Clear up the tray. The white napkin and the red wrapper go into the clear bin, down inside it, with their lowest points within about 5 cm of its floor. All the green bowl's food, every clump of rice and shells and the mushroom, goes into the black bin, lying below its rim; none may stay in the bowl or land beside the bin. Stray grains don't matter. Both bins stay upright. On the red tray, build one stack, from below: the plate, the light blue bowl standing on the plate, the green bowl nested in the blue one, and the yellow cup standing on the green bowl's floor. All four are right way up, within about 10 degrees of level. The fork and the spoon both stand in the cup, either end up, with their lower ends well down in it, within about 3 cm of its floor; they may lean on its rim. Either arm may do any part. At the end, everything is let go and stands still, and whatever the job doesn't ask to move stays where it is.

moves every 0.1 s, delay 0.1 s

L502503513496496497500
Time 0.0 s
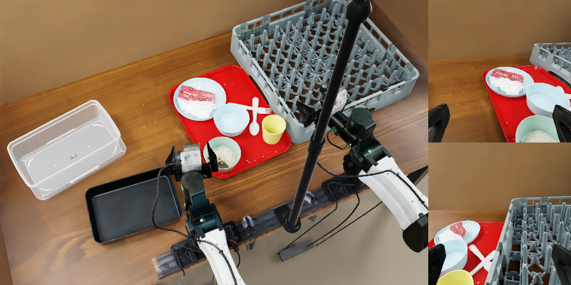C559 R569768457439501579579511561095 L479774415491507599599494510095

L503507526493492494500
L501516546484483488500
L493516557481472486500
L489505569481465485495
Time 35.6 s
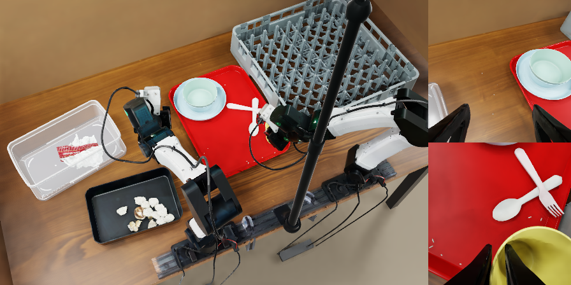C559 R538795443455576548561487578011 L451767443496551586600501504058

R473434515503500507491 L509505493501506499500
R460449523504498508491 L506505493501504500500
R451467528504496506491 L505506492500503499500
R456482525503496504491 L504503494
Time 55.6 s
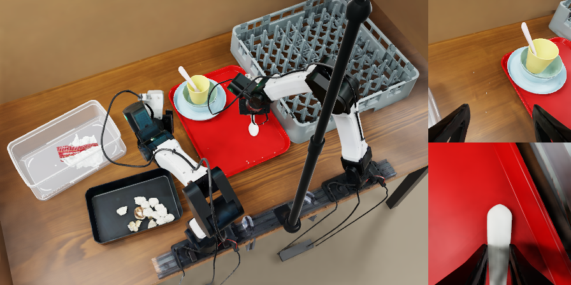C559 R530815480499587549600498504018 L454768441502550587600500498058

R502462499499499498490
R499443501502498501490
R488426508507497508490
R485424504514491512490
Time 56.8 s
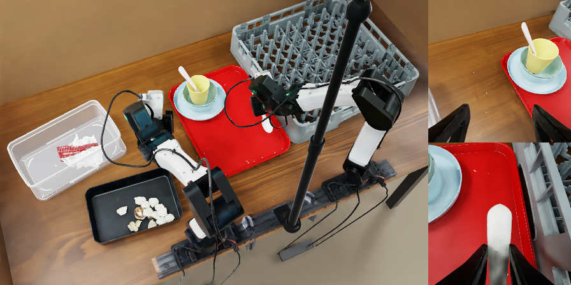C559 R533793472476573564594500535018 L454768441502550587600500498058

R497489498504498501490
R497489498504498501490
R497489498504499502490
R498491498503499501490
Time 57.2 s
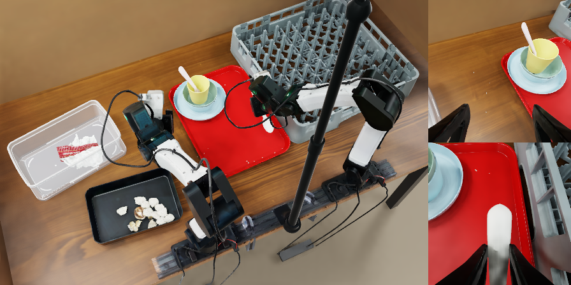C559 R533793472476572565593499536018 L454768441502550587600500498058

R500495499
hold
hold
hold
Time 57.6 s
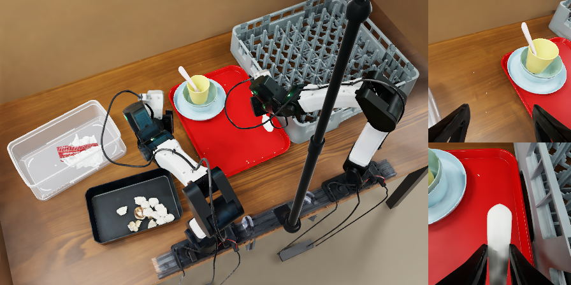C559 R533791471475570566593498537018 L454768441502550587600500498058

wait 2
R489492502504497504490
R479485506508494507490
R464472510514488511490
R455466513519484512490
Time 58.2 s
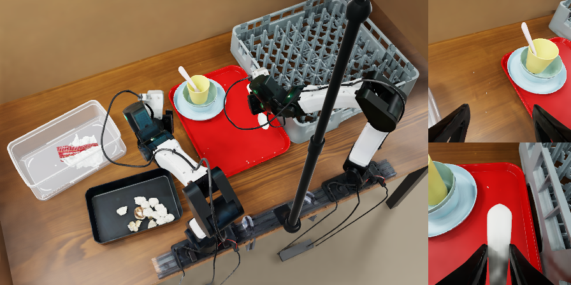C559 R527786473467563570592504540018 L454768441502550587600500498058

R447463514522481513490
R442469512522478510490
R439476512523477508490
R434471513524476509490
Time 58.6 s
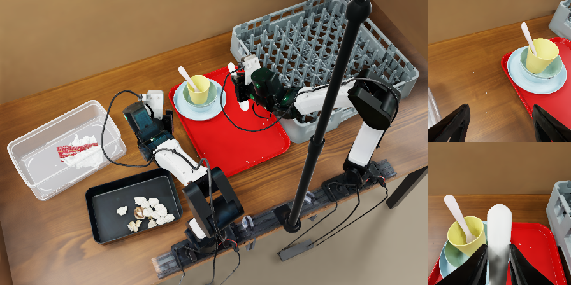C559 R511769479444530577582510556018 L454768441502550587600500498058

R429466520525476511490
R426465525525476513490
R430481531522479510490
R435496533520481508490
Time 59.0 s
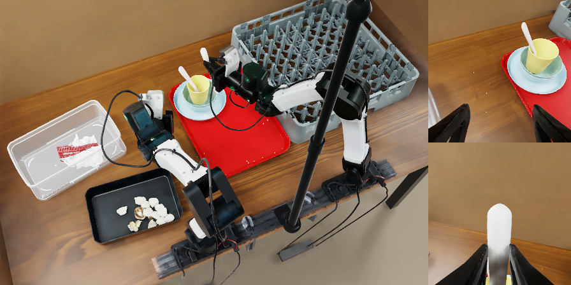C559 R489757486426498567567506574018 L454768441502550587600500498058

R457519522513486504490
R478537511508490501490
R493547502504493499490
R499551501502496499490
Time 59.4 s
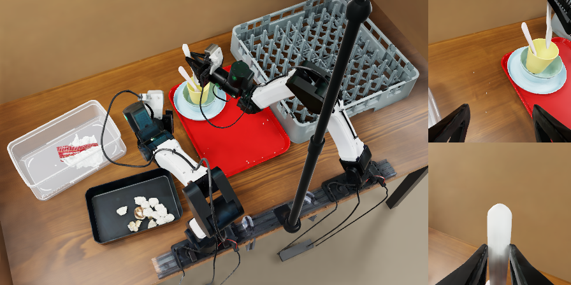C559 R476762491419483557558499582018 L454768441502550587600500498058

R503553502500497497490
R505557502498498495490
R504545503498498495490
R503531505498498496490
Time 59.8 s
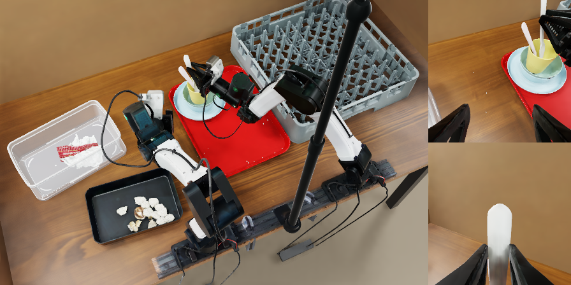C559 R477773490419481555556499583018 L454768441502550587600500498058

R502520505499498497523
R502516505499498497523
R502517505499499497518
R502517506499499497500
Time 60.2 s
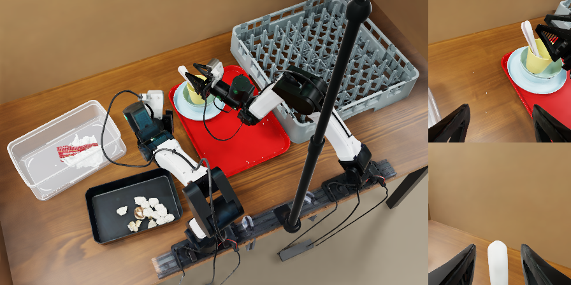C559 R477775490418481555556498583039 L454768441502550587600500498058

R501516505499499497500
R500512502
R505475496501499502500
R511443492503499505500
